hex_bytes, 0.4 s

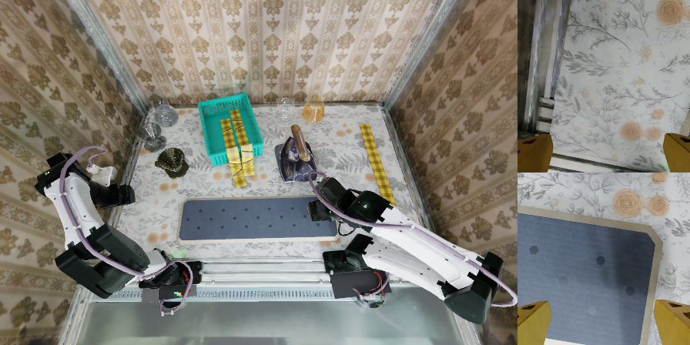R 200 751 297, -8 90 44, 98 -1 19, 68. L -464 695 297, -4 98 19, 97 -1 24, 70. Camera 852, -2 87 50, 100 3 0

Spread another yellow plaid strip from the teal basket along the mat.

8C05C783981089E7BE4248008008008008008003D1
